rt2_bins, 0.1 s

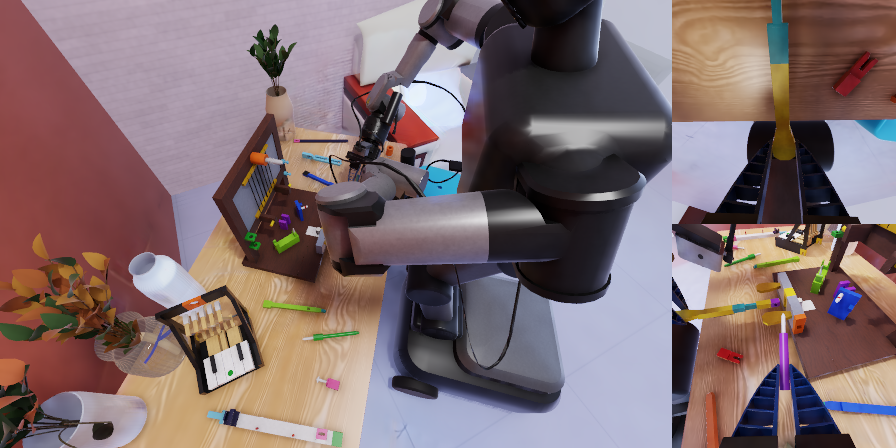R 311 -173 81, 20 77 -61, 97 -24 2, 12. L 149 -6 57, -13 1 -99, -3 -100 0, 28. Camera 220 458 796, 13 -55 -83, -97 -22 -1

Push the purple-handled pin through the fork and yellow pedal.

0 129 128 131 127 129 134 255 128 128 128 128 128 128 255
